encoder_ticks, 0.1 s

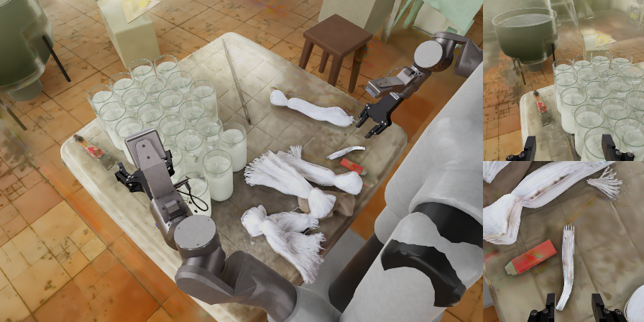R joints -40 53 18 -124 -1 26 63, 249 -251 93, 17 47 -87, 94 -34 0, 38. L joints 6 12 -30 -127 0 48 -46, 470 338 318, 93 -24 -28, -26 -97 -3, 70. Camera 66 468 857, 40 -41 -82, -72 -70 0
1588,2648,2248,632,2031,2346,2767,38,2114,2189,1704,601,2051,2594,1528,70

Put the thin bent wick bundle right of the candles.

1588,2648,2245,634,2031,2346,2765,38,2114,2189,1704,601,2051,2594,1528,70
